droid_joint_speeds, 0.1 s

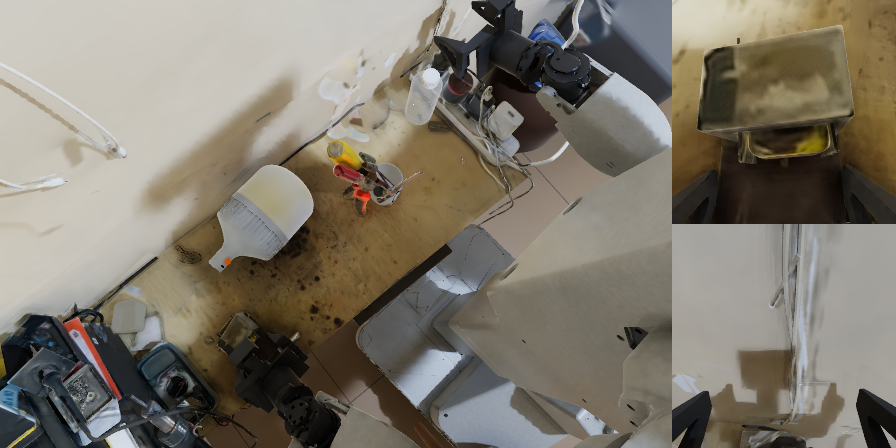R joints 30 -3 -3 125 -4 -27 0, 452 -249 178, 93 -1 -36, -2 -100 0, 89. L joints -39 1 22 -116 -1 34 19, 306 391 13, 67 5 -74, 4 -100 -3, 76. Camera 241 255 970, 14 -14 -98, -70 -71 0

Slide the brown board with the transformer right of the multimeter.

[0.00, 0.00, 0.00, 0.00, 0.00, 0.00, 0.00, 0.00, -0.01, 0.00, 0.00, 0.01, 0.00, -0.02, 0.00, 0.28]
